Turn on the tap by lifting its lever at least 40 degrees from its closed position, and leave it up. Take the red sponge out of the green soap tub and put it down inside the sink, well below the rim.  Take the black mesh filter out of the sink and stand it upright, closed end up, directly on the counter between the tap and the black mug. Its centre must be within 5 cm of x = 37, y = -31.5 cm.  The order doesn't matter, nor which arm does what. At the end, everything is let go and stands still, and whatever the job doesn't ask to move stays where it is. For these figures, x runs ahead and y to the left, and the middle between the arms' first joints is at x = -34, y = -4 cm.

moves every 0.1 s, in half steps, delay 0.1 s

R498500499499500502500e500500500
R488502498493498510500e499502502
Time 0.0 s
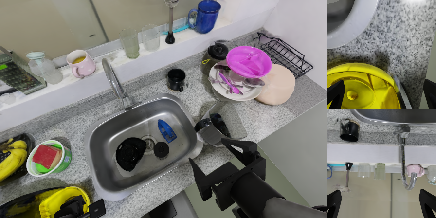C562 R522582268465562570412504452089e598597206 L428649221503600498546496411089e401561151

R479504498484496517500e500504504
R468504497476494528500e499506506
R459498496470494536500e499508506
R455490499465496545500e498510508
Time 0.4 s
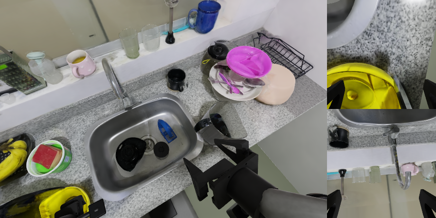C562 R518583268455564562414487451089e598598207 L428649221503600498546496411089e401561151

R452482502461496552500e496514507
R451474508456496558500e495516509
R453466516453498563500e494518511
R460456529450502569500e494520511
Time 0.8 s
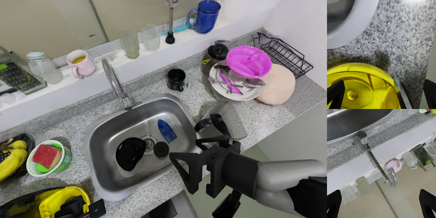C562 R507579270426555540432437462089e597601209 L428649221503600498546496411089e401561151

R469452542447506571500e492520511
R479454557444510572500e491522513
R487460572441514573500e491522513
R497470587439518572500e488524514
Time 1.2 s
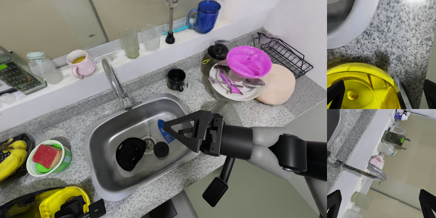C562 R501570281407525528474403498089e595605212 L428649221503600498546496411089e401561151

R507488599439522569500e487524516
R514512607437526564500e485524515
R515540609436528557500e485524515
R512564606435530550500e483524516
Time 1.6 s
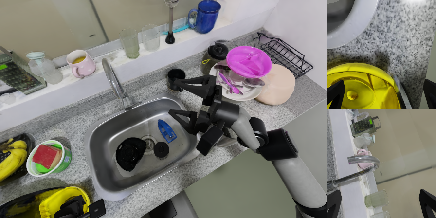C562 R502571300407499538517409538089e593609215 L428649221503600498546496411089e401561151

R509588595433530542500e482522513
R504610579434530535500e482522513
R495628561434528526500e483520511
R486640540436526518500e481520510
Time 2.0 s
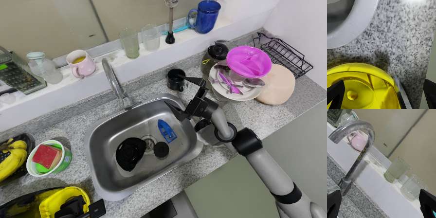C562 R503591318419497558550445567089e589614218 L428649221503600498546496411089e401561151

R480638521441522510500e481518510
R477636501445518505500e482516509
R474628484450516501500e485514508
R474618473454512496500e485512508
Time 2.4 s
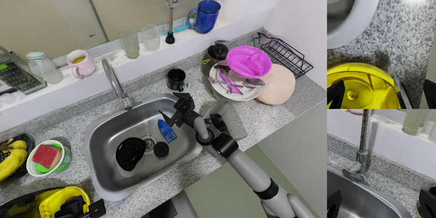C562 R498623320428522566564482575089e585617220 L428649221503600498546496411089e401561151

R473604465460508495500e486510506
R477586466467506494500e488508505
R482568466474504493500e491506504
R489548474481504492500e494504503
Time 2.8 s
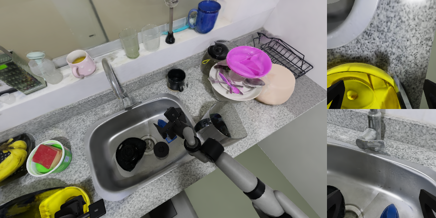C562 R493642313432540562566497575089e583619221 L428649221503600498546496411089e401561151

R495528484488502496500e495504502
R497512492e498502499
R500508496
R500506496
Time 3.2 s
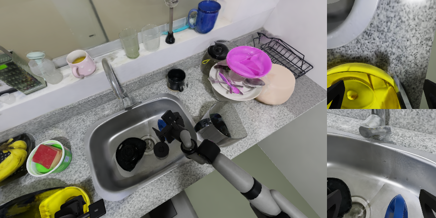C562 R492644312433544560567499574089e582620222 L428649221503600498546496411089e401561151

R500506496
R500506496
R502506496
R501506498
R501504498
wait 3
R491512522500504500500
R480524542500508500500
R475522561504512500500
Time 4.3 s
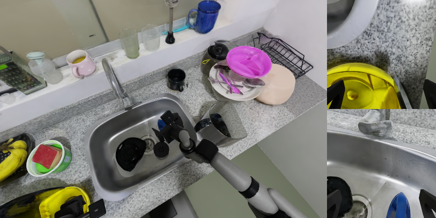C562 R491649313435546560568501573089e580620223 L428649221503600498546496411089e401561151

R470510570507512504500
R472508562505510503500
R473512560505510503500e437524521
R469514563505510503500e431524520
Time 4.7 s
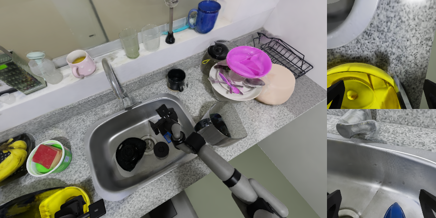C562 R486654327441545567575500566089e568624230 L428649221503600498546496411089e401561151

R466518557504508505500
R462514555504508505500
R467514564505510503500
R469510554504508502500
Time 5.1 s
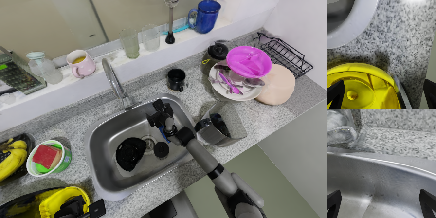C562 R482660337445544571579500561089e557626233 L428649221503600498546496411089e401561151

R467504546
R465504545504502502500
R466504543e440490523
R463500537e443488522
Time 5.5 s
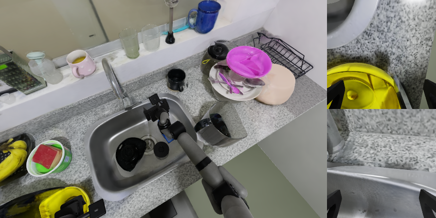C562 R476665347448544574582500558089e546625239 L428649221503600498546496411089e401561151

R476482524
R491464513
R496458507
R502464505
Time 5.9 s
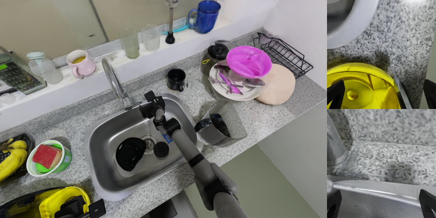C562 R472661349447542573581501559089e541623241 L428649221503600498546496411089e401561151

R501464503
R499458502
R489450499
R484448496
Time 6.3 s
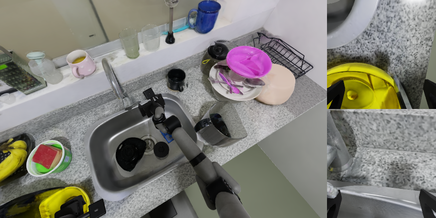C562 R471655348447544573581501558089e542623242 L428649221503600498546496411089e401561151

R478452495
R472452492
R469456490e480508496
R465460489e474510493
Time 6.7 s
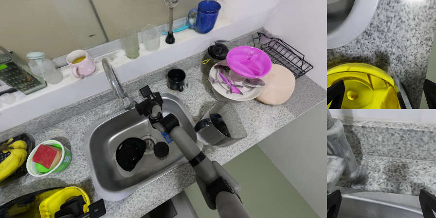C562 R469650347448544573582500558089e542623242 L428649221503600498546496411089e401561151

R493460483
R526462477
R543464473
R545472467
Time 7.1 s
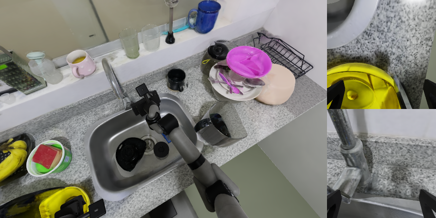C562 R468640343446541573581501559089e542625239 L428649221503600498546496411089e401561151

R521486477e512518477
R508496493e496512486
R504502502
hold
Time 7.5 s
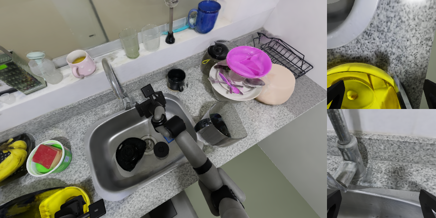C562 R473638340448542574582500558089e546627236 L428649221503600498546496411089e401561151

hold
hold
L503500504e501498503
L509498514503506499500e502494510
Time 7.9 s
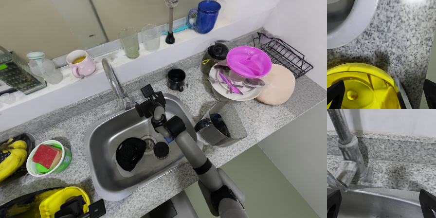C562 R473638339447542574581500558089e546628236 L428649222503600498545496411089e401561151

L519494528507516499500e503488520
L530492538509522500500e507482531
L537490546511528501500e510472541
L536488553512534502500e515462549
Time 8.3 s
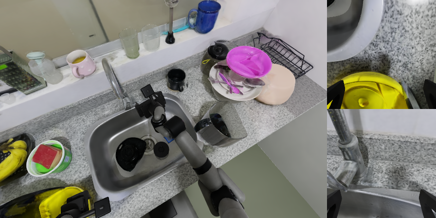C562 R473638340447542574581500558089e546628236 L433649228503600502533501405089e403557157

L533484553511536506500e521450554
L523484551511538510500e530440559
L513482548510540515500e540430557
L496480543508536520500e551424554
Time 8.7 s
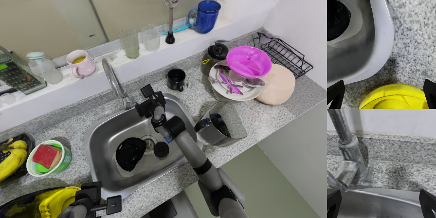C562 R473638340447542574581500558089e546628236 L438648235501600507510507401089e407549165

L476472542508534524500e561418548
L456466540508532527500e570416539
L438454540507528529500e575420528
L428442539508522531500e579426521
